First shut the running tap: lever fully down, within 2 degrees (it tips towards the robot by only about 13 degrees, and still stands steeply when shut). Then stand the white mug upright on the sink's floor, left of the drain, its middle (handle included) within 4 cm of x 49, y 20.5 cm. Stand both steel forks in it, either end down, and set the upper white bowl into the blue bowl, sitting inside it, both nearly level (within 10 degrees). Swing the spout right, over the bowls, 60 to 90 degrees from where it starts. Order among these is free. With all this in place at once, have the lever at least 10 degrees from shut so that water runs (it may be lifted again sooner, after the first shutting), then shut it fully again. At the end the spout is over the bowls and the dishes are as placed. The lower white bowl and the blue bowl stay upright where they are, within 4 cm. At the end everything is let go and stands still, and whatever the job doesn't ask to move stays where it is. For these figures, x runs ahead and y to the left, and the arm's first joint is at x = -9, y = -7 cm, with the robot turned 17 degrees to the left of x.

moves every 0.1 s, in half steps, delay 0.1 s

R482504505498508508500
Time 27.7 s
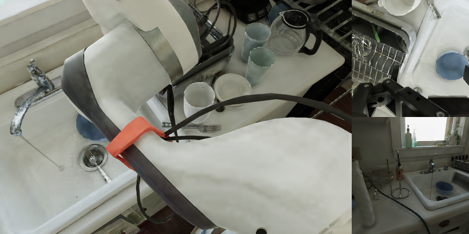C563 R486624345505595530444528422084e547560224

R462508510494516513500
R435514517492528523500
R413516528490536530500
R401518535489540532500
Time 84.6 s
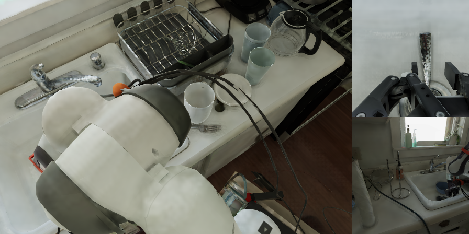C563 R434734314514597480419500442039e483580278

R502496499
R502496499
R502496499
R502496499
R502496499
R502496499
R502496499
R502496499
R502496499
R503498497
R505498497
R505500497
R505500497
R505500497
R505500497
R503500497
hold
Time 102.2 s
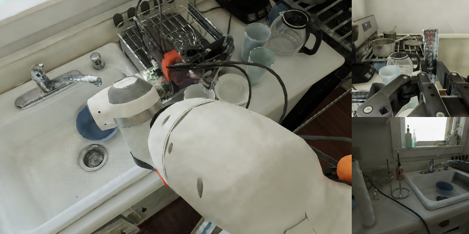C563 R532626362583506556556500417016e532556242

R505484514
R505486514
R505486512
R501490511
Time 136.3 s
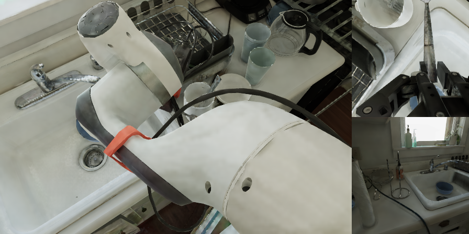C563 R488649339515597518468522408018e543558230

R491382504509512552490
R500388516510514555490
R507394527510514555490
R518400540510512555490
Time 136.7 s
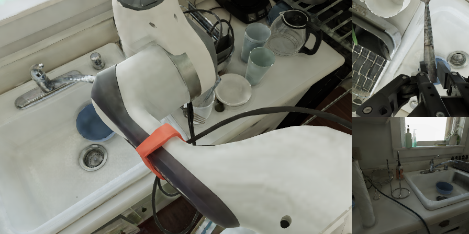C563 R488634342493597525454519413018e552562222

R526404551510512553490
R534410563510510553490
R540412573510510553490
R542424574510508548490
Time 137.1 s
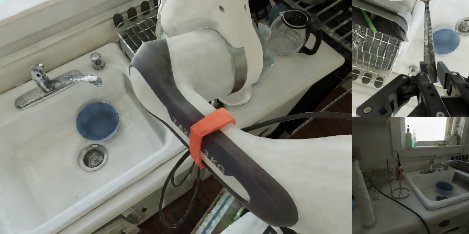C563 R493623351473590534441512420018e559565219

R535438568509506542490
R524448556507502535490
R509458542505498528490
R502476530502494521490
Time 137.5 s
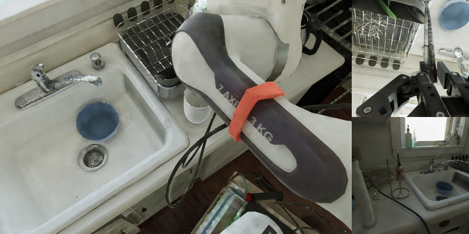C563 R501616361460582542433505426018e562567220

R500488523502492515490
R499496518501492513490
R498500516501492511490
R496502514500490508490
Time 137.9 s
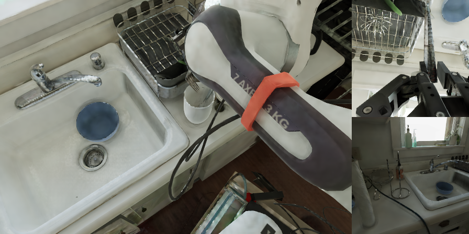C563 R504616364457579543432503427018e564567221

R495504511500490508490
R495504511500490508490
R495504511502490509490
R492500508502490509490
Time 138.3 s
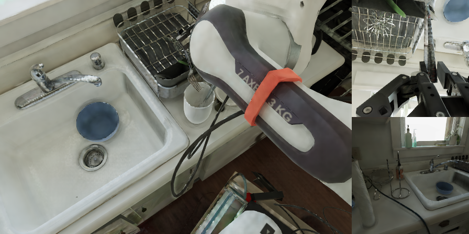C563 R506618366456579544431502427018e564567222

R488498505500490508490
R485494502500490506490
R483492502500490506490
R483492502500490506490
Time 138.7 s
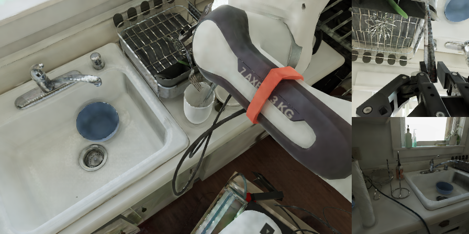C563 R507618367456578544431502427018e564567223

R483492502500490506490
R487492503500492506490
R493490502501494504490
R497490503
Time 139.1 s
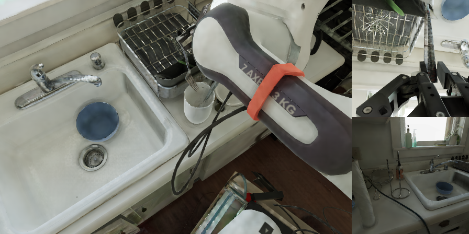C563 R505619367452577542434500425018e565567224

R500490500
R501494498
R501498496
R501500496
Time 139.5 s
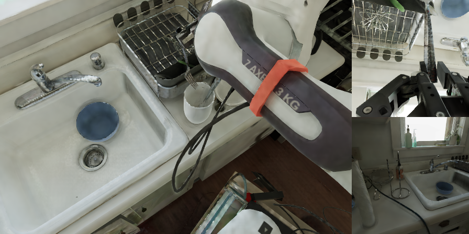C563 R505617367451576543435500424018e566567224

R501502496
R501502496
R501502496
R501502496
R501500496
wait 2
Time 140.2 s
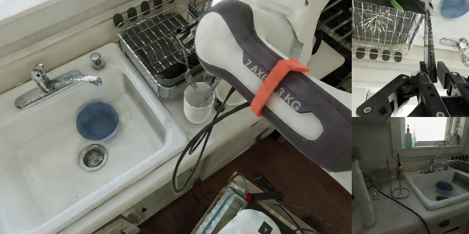C563 R505617367451576542435500424018e566567224

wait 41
R505528495
R511556489
R517582482
R522600481
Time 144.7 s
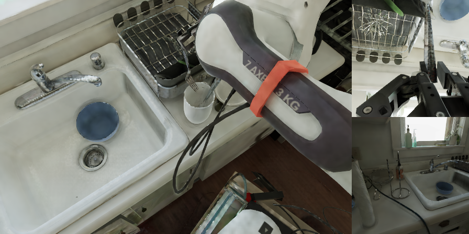C563 R506620366452578541434499425018e565567224

R519590482
R517590482508498502490
R515586481508498502490
R514580481508498502490
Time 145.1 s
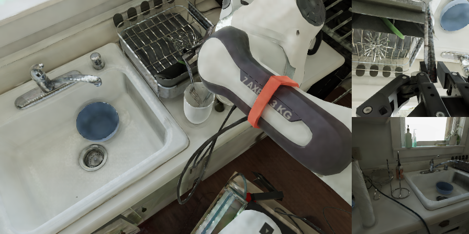C563 R509635364453579540433498425018e566568224

R511572482508496502490
R509562484510496503490
R506552487510496503490
R503542490510498503490
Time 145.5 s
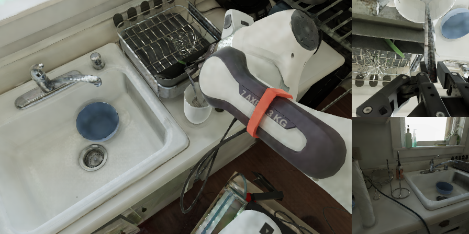C563 R512644362453579540434498425018e567568224

R500534492508498502490
R500528492508498502490
R500526494508496502490
R502526494508496502490
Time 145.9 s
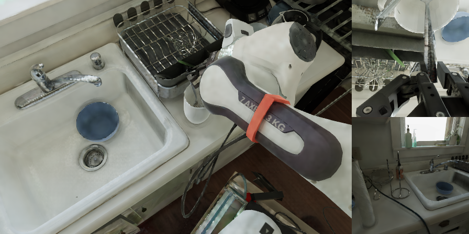C563 R513648361453579540433498425018e568569224

R499526496508496502490
R499526496508498502490
R495522496508498502490
R493518496508496502490
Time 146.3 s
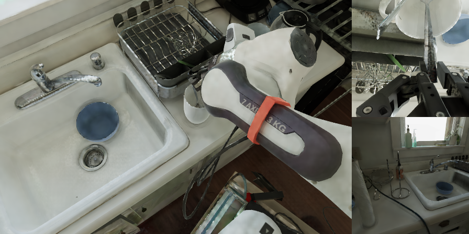C563 R514650360453579540433498426015e568569224

R493514496508496502523
R492512498508496502532
R492510500508496502533
R492510500508496502524
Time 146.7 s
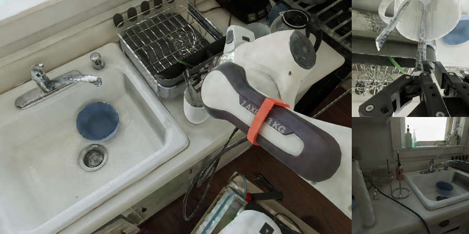C563 R514651360453579540433498425016e568569224

R492508498505498504515
R492502498505498504507
R492498498
R497494497
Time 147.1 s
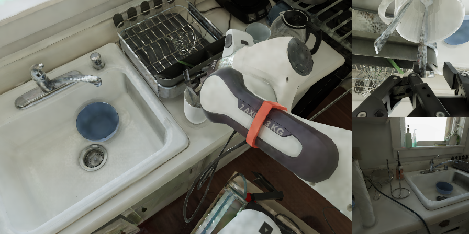C563 R513653360452577542434500425035e569569224

R499494498
hold
hold
hold
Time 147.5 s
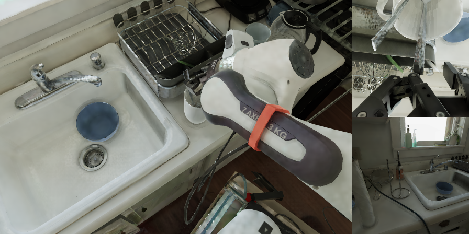C563 R512652360451576543435500424035e570570224

R502504501
R502504501
R502504501
hold
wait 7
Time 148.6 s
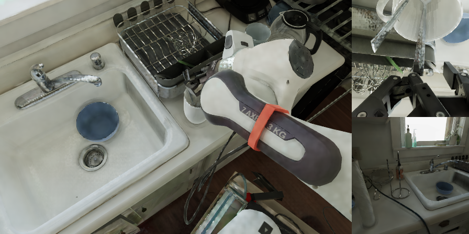C563 R513653360451576542435500424035e570570223

R513478489499498498500
R525456478497496495500
R525458470492488485500
R520466464488482476500
R513482466483476471500
R507496469480474466500
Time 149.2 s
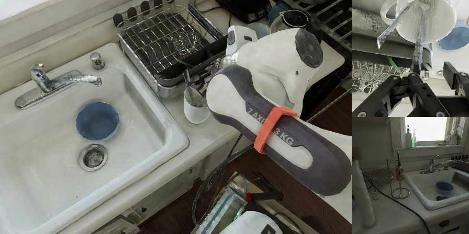C563 R516649356455581537440503420035e569570220

R508502471479474463500
R509506475480474461500
R510508478480472459500
R510508478480472459500
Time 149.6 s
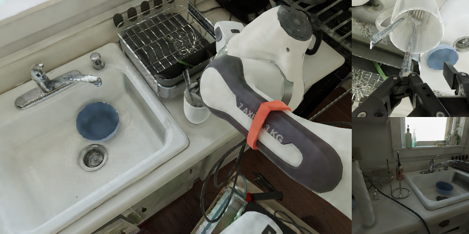C563 R516650351465590524452505413035e565568221

R510508478480472459500
R508504479480472461500
R504500486485478471500
R501498490487480473500
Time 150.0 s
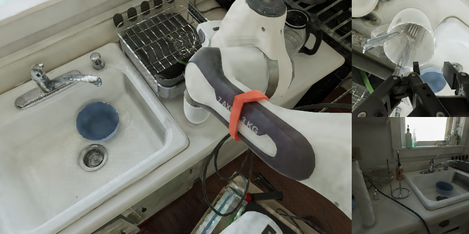C563 R517653347480597513465505407035e560564225

R501498488487480473500
R502498486487482473500
R500496485487482473500
R500496485486482475500
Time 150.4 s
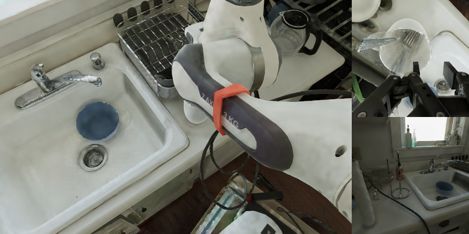C563 R518654345491599506474503404035e556562229

R499492489489486480500
R499490496493490488500
R499488498496494493500
R499488498495496496500
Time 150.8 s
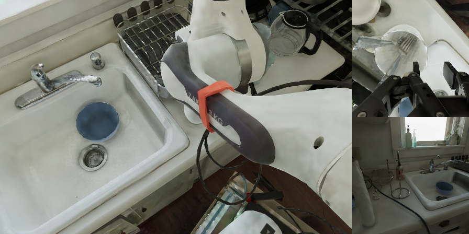C563 R518655344499600502480502402035e554561231

R497488497
R497488497
R494488498
R494492498
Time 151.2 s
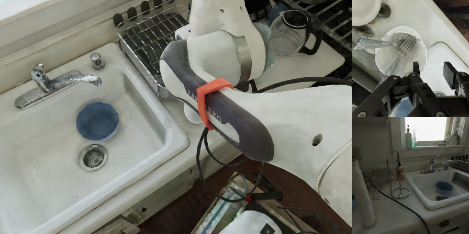C563 R519654344500600501481500402035e553561232

R494496498
R496500499
hold
hold
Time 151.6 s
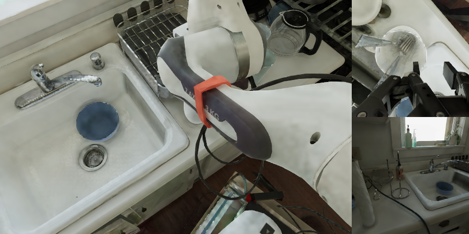C563 R518653344501600500482500402035e553561232

hold
hold
hold
hold
hold
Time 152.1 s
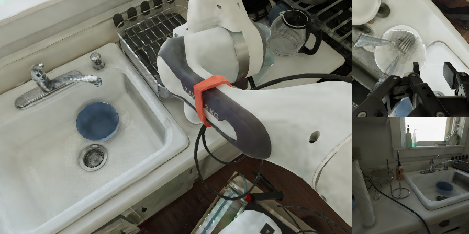C563 R518653344500600500481500402035e553561233

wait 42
R500522500
R499544502
R499566502
R500576500
R498570499
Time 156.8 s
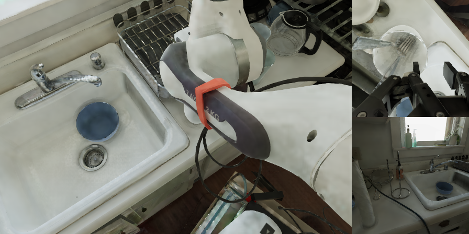C563 R518658344499600500481500402035e553560233

R498560501
R498550501
R499542504
R498532501
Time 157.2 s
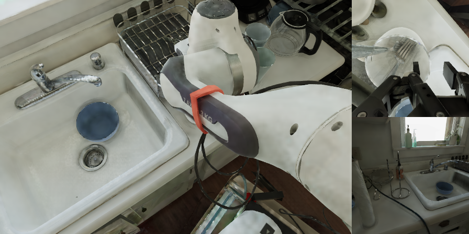C563 R518666344499600500481499402035e551560236

R498528501
R498526501
R497526503
R496528501
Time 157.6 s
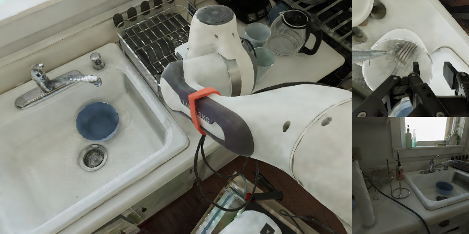C563 R519669344499600500481500402035e550559237

R496528501
R494524500
R494518500
R494512500501500498464
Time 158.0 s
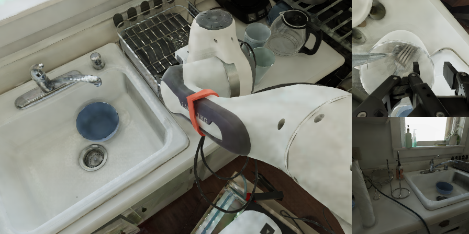C563 R519672344499600500481500402035e549559238

R495510503501500498464
R496508501501500498467
R496508501501500498476
R498506501501500498486
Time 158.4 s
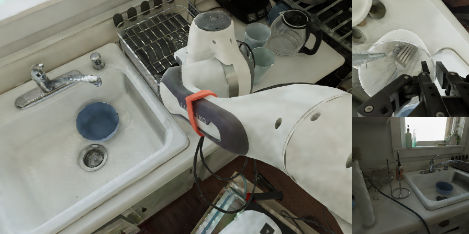C563 R518672344500600500481500402005e548559238

R500504500501500498495
R500504500501500498495
R500504500501500498495
R500504500
R500504500
R500504500
R500504500
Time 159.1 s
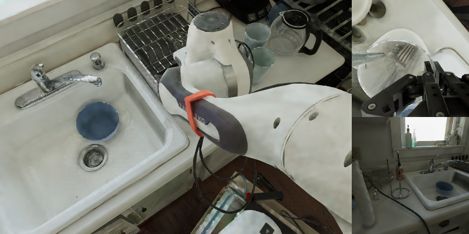C563 R518672344500600500481500402005e548559239

R500504500
R500504500
R500504500
R500504500
R500504500
R500504500
R500504500
R500504500
R500504500
R500504500
R500504500
R500504500
R500504500
R500504500
R500504500
R500504500
R500504500
R493474494
R485446488
R461432475
R444420462
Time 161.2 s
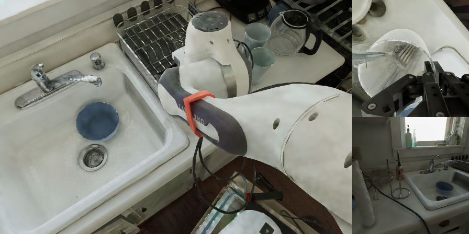C563 R517672344500600500481500402005e549559238

R434414459
R427424455
R424440452
R419454447
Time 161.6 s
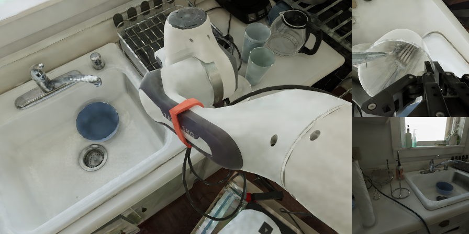C563 R505665338502600501483501402005e550560235

R436464453
R435466451
R433466450
R423466448
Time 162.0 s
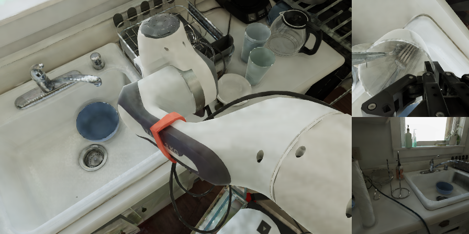C563 R495665333502600500483501402005e551560234

R436464455
R433468457
R431470458
R420474457
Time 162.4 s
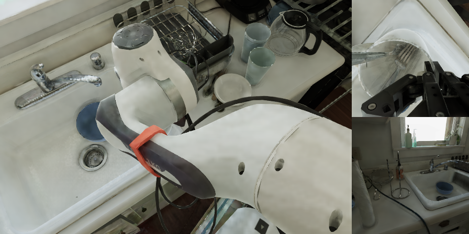C563 R483665326501600500483500402004e549559235

R433476465
R427482470501504504495
R421488476501504504495
R411490476501504504495
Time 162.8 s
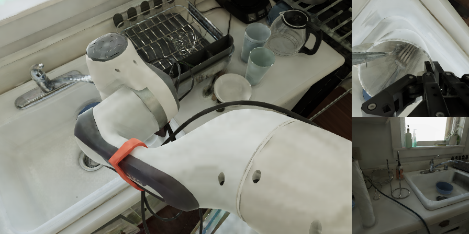C563 R474665320501600500482500402004e548559236

R424490483
R419492486
R413492491
R402494494503502505495
